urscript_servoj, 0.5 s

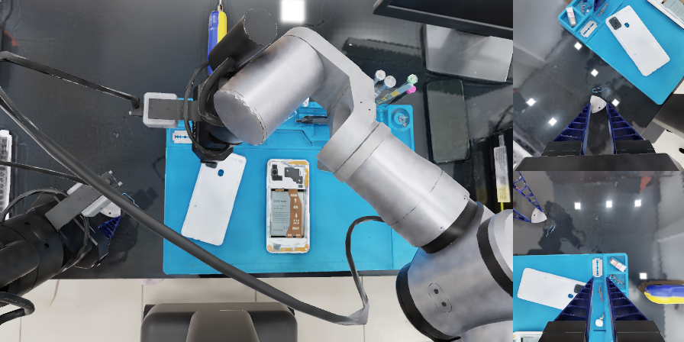R joints -70 -18 56 -57 -73 68 -136, 434 43 43, 0 40 -92, 100 0 0, 25. L joints -28 73 -59 -123 41 41 69, 299 178 26, 32 -37 -87, -74 -67 2, 32. Camera 301 11 693, 10 -11 -99, 1 -99 11
servoj([-1.2147, -0.3222, 0.9804, -0.9898, -1.2700, 1.1798, -2.3654]) # right
rq_move(193) # right
servoj([-0.4855, 1.2674, -1.0218, -2.1462, 0.7205, 0.7226, 1.2099]) # left
rq_move(176) # left

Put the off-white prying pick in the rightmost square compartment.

servoj([-1.2121, -0.3233, 0.9771, -0.9932, -1.2760, 1.1861, -2.3694]) # right
rq_move(191) # right
servoj([-0.4870, 1.2723, -1.0136, -2.1502, 0.7149, 0.7209, 1.2072]) # left
rq_move(181) # left
